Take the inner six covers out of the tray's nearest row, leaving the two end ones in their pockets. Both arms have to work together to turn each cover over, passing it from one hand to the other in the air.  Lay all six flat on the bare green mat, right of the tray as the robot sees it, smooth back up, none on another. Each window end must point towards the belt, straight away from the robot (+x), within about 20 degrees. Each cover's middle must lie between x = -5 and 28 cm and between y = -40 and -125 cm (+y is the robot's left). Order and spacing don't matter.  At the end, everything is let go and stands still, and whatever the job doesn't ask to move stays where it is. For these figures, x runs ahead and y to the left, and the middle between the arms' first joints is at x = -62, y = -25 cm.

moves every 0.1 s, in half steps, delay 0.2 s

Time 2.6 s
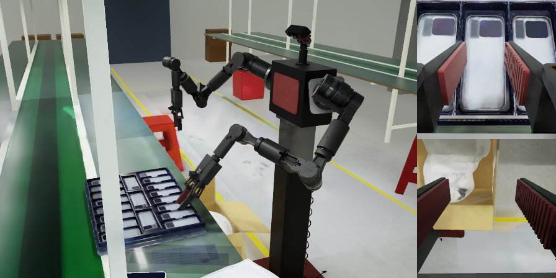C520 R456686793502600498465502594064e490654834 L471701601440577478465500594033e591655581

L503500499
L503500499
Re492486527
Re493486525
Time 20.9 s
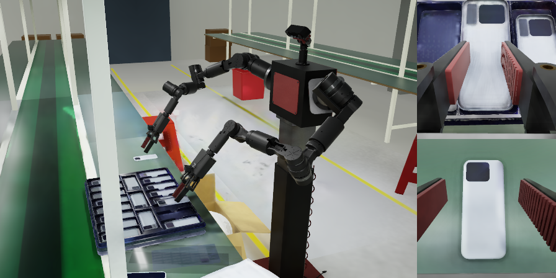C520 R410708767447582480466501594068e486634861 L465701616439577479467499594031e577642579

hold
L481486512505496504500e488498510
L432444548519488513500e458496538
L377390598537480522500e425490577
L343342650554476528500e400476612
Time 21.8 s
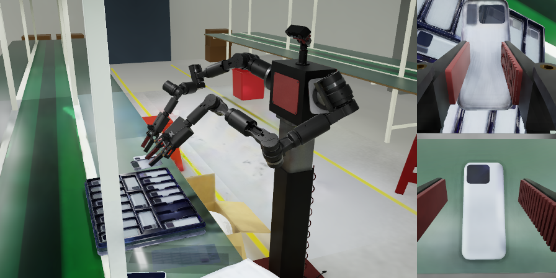C520 R410707767446582480466501594068e486634861 L433666648427569496452454574031e556635604

L471376685544496503500e463434619
L491428618525498501500e483458575
L501470551511500500500e495482532
L502494513
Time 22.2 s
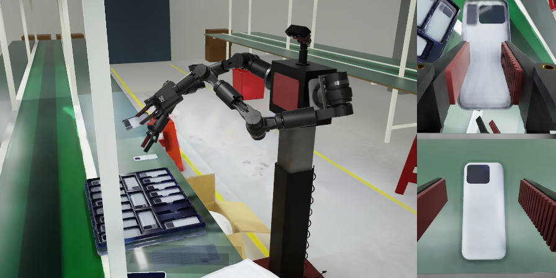C520 R410707767446582480466501594068e486634861 L421637688423563515451428549031e545622629

hold
hold
hold
hold
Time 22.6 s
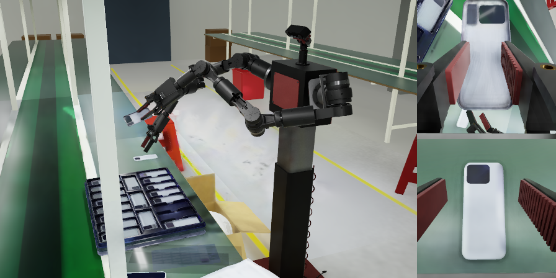C520 R410707767446582480466501594068e486634861 L421635691424562517450427547031e544620633

R498498493497502497500e501504496
R497496473490504492500e502518484
R495490445478508484500e504534465
R497482416465512472500e505548446
R501470387454514464500e508558426
R508454360441512457500e512564409
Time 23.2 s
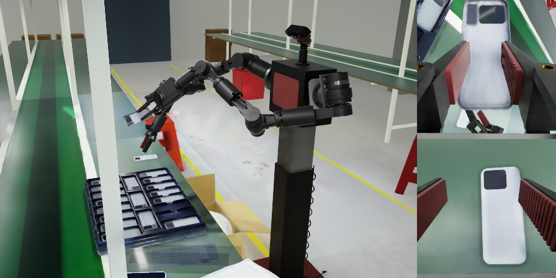C520 R409706759453584473470514594068e486639856 L421635691424562517450427547031e544620633

R518432340430508451500e517564394
R525408330420506445500e522558380
R530382330410504444500e530550370
R528360342403504444500e538542367
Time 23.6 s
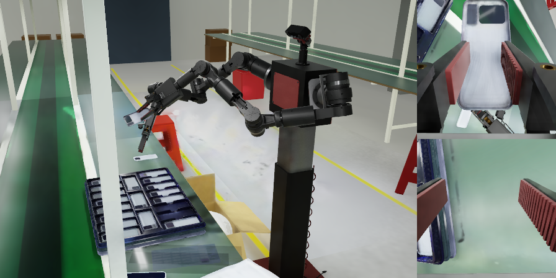C520 R411695731476576440487559580068e489651837 L421635691424562517450427547031e544620633

R523348366400504447500e542530366
R515346395401506449500e546518372
R505360427406508453500e548508381
R497382454413510458500e548500392
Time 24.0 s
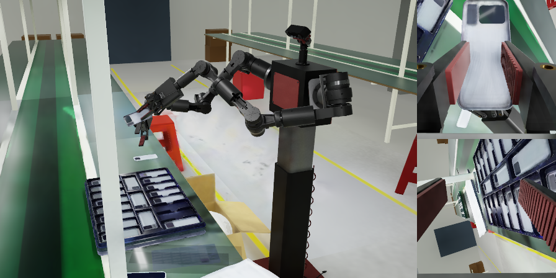C520 R416666702495525403518595524068e496658811 L421635691424562517450427547031e544620633

R492410474425512460500e544494408
R491438488438512465500e540492425
R493462495456510475500e531492445
R496482499474506484500e518494468
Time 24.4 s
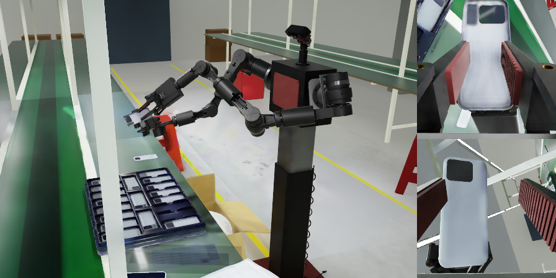C520 R415644694487470405544584468068e505658791 L421635691424562517450427547031e544620633

R498494499489502494500e507498486
hold
hold
hold
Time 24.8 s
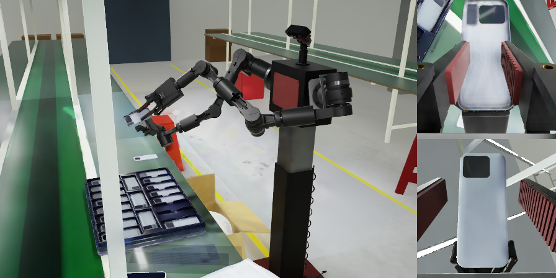C520 R415641693480457412550573453068e508657784 L421635691424562517450427547031e544620633

hold
R505494493
R509486488503502499500
R512484485
R512486483
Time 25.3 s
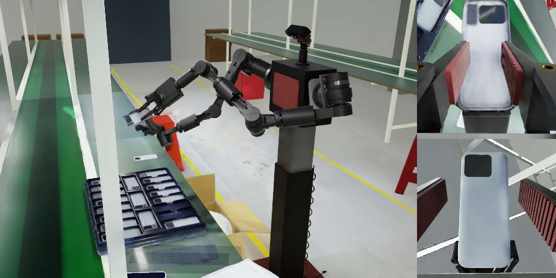C520 R415639692480457412550572453068e509657784 L421635691424562517450427547031e544620633

R507490486
R505492491
R504496495500500500479
R501498496500500500479
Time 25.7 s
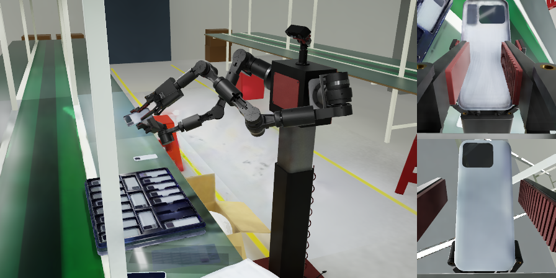C520 R416637690479457412550573453068e513658782 L421635691424562517450427547031e544620633

R501500498500500500484
R500500500500500500494e504506508
R500500500500500500494e504506508
R500502500500500500494
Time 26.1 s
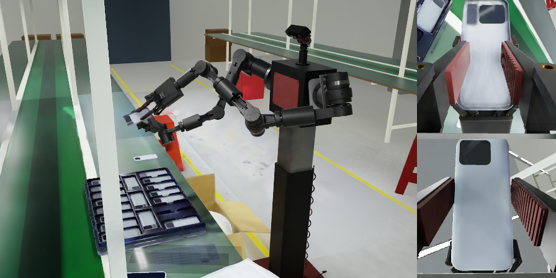C520 R417637689479458412550573453054e513658782 L421635691424562517451427547031e544620633

R500500500500500500504
hold
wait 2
L500500500500500500491
L500500500500500500491
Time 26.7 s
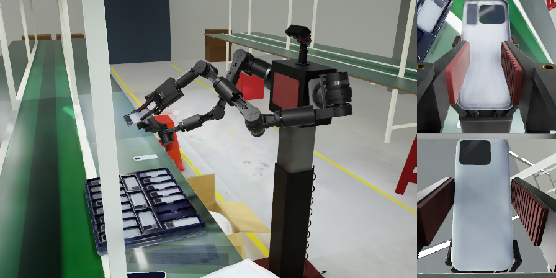C520 R417637689479458412550573453054e513659782 L421635691424562516451427547031e544620633

L500500500500500500493
hold
hold
hold
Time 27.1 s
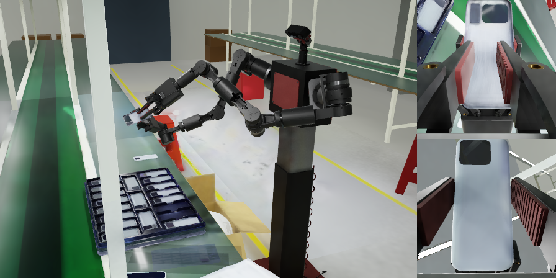C520 R417636689479457412550572453054e513659782 L421635691424563516450427547022e544620633

hold
L507494498
L514488497
L517486495
L517486494
L517484494
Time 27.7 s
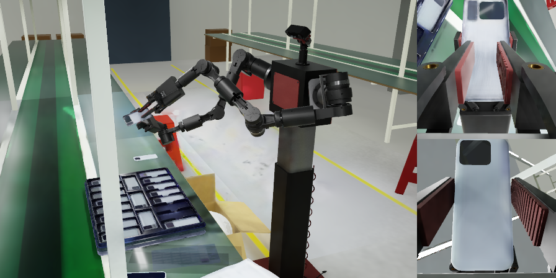C520 R417637689479457412550572453054e513659782 L423634691424562517451427547022e544620632

L517484494
L510492497e499492485
L503498499e498492489
L499500496
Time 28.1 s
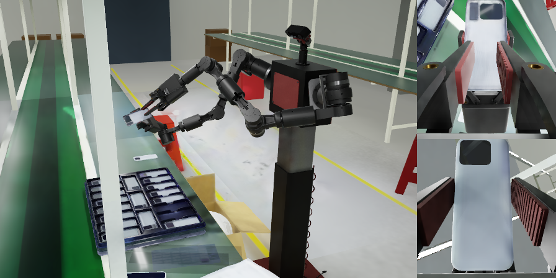C520 R417637689479457412550572453054e513659782 L427631690424563517450427547022e544620631

hold
hold
R497508503506500502500e500504506
R493530514520500509500e490512528
R486560533541500521500e478522560
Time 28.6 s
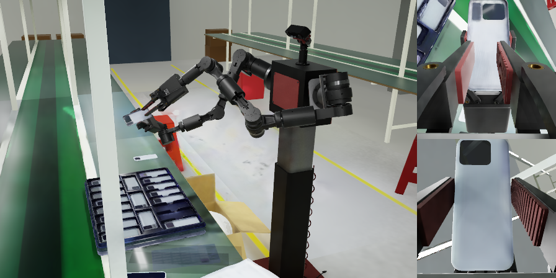C520 R417637689479458412550573453054e513659784 L427631690424563517450427547022e544619629

R480598555562502533500e466528594
R473632580579502539500e462528622
R470662611594500545500e458520644
R464680645604500548500e458506661
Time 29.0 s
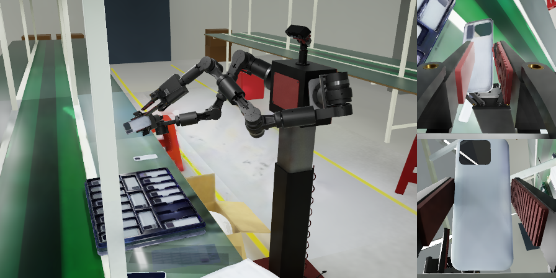C520 R414651697484487402536591482054e508663797 L427631690424563517450427547022e544619629

R463684678609500550500e466492671
R464672704611498553500e473476673
R468644716608494554500e477456668
R475610714600490551500e482442655
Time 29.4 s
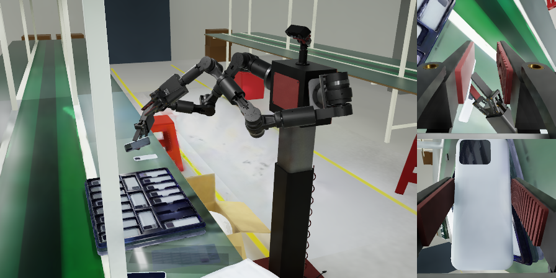C520 R407687727477551417504586551054e501663829 L427631690424563517450427547022e544619629

R484576696589486547500e488432634
R492548667576484543500e491430612
R499530632562482535500e494434587
R503516592544484525500e495448560
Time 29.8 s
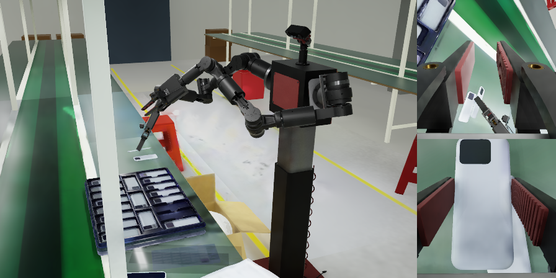C520 R403708768456582462477531592054e497653858 L427631690424563517450427547022e544619629

R504506553525490513500e497468533
R503502520511496504500e498486512
R501502504
hold
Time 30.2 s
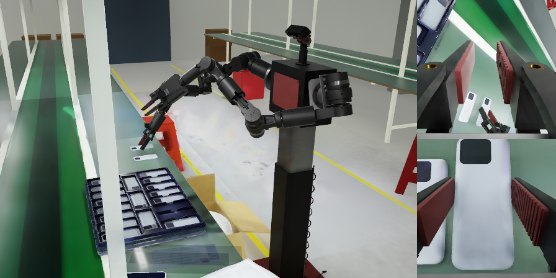C520 R403711785447582480466501594054e497644869 L427631690424563517450427547022e544619629

hold
hold
L502524471489502500500e504510482
L514594399462506499500e517538436
L544688320431512492500e542568383
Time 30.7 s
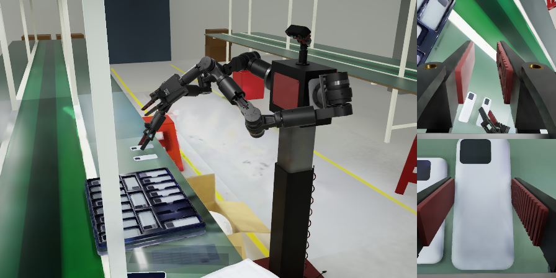C520 R403711784446582480466501594054e496643869 L427631689424563516451427548022e545621627

L592764270409522480500e570582349
L570674353444514484500e550552403
L599678363447516476500e559542409
L636702354437530469500e573540399
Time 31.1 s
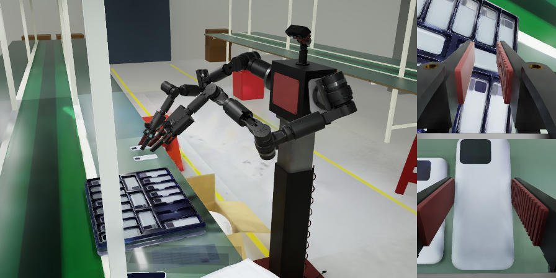C520 R403711784446582480466501594054e496643869 L438668656429570493454461580022e553632607

L601648392460516475500e553528430
L562578442479508486500e530514464
L528532476489506494500e514504484
L515518488
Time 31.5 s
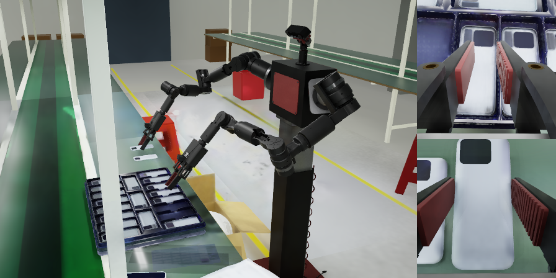C520 R403711784446582480466501594054e496643869 L457697634439576479463496593022e563638592

hold
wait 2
R502506501 L499510502500500500491
R502514501 L499522504500502500491
R502512501 L497518501500502500493
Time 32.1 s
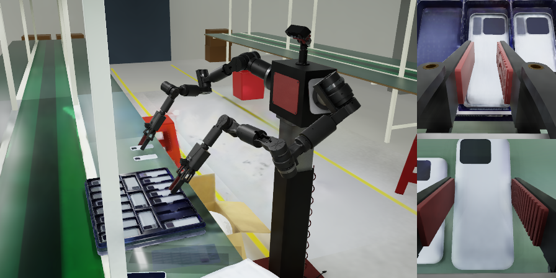C520 R403711784446582480466501594054e496643869 L460701632440577477465500594021e565639591

R502514501 L499520502
R502518501 L499526504
R504514501 L501520503
R502512501 L502514501
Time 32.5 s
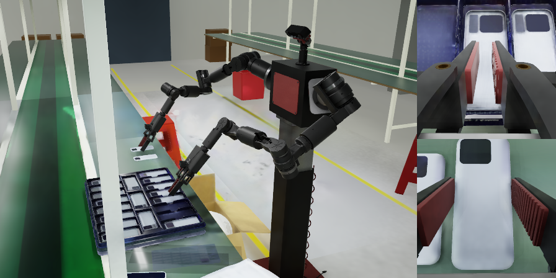C520 R403713785446582480466500594054e497644869 L459705633440577478466500594012e565640591

R499514502 L500514500
R502514501 L500516500
R502512501 L500514500
R500510500 L500510500
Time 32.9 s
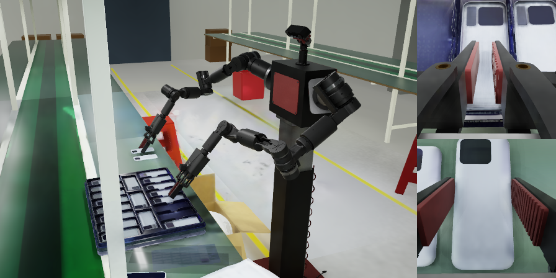C520 R403716785446582480466500594054e498645869 L459708633440577478466500594012e566641591

R500508500 L502506501
R500504500500500500514 L502504501500500500523
R500500500500500500512 L502504501500500500523
R500500500500500500510 L502504501500500500517
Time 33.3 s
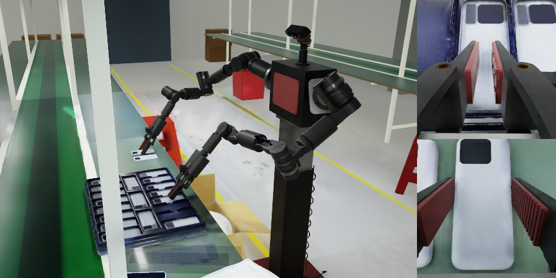C520 R403718785446582480466500594054e499646869 L459709633439576478466500594015e566641592

L502504501500500500505
hold
hold
hold
